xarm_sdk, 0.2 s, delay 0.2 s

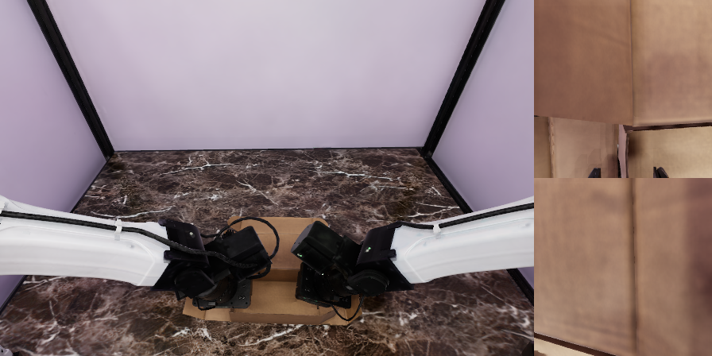R 201 -78 16, 31 30 -90, -10 -93 -34, 0. L 191 75 34, 35 -13 -93, -6 -99 11, 34. Camera -87 1 580, 76 0 -65, 0 -100 -1
right.set_servo_cartesian([200.8, -78.0, 15.9, -159.2, -14.8, -11.7])
right.set_gripper_position(0)
left.set_servo_cartesian([191.0, 75.4, 34.4, 173.1, -20.5, -0.9])
left.set_gripper_position(313)

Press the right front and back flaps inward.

right.set_servo_cartesian([201.8, -76.9, 7.1, -159.4, -14.9, -11.4])
left.set_servo_cartesian([191.9, 78.2, 31.1, 173.6, -21.0, -0.7])
left.set_gripper_position(181)
